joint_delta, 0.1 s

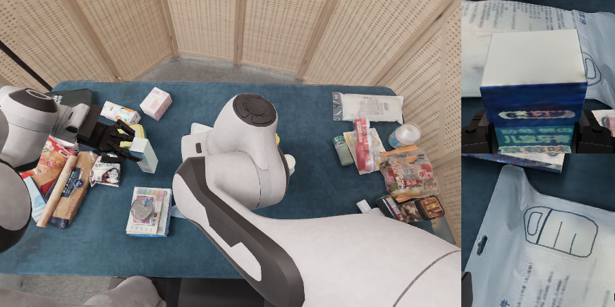R joints 47 -11 -10 -145 21 139 -128, 347 67 210, -8 29 -96, 97 25 0, 85. L joints 0 15 28 -130 -49 97 103, 420 289 152, -9 -81 -57, -100 4 8, 38. Camera 172 -7 843, 36 3 -93, 10 -99 1

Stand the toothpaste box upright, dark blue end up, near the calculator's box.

R500500500500500500500501 L526582480554452451593462
